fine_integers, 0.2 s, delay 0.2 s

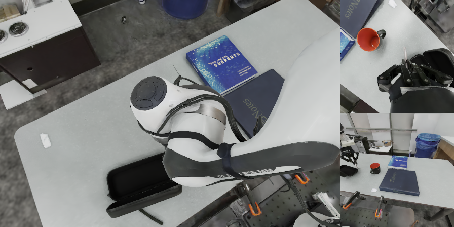R 441 212 118, -11 -14 -98, -67 74 -3, 10. Camera 314 316 768, 33 -20 -92, -52 -85 0
44093,21191,11840,10646,-27829,1379,1045

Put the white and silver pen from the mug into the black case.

45235,34476,7939,15839,-22214,3894,1
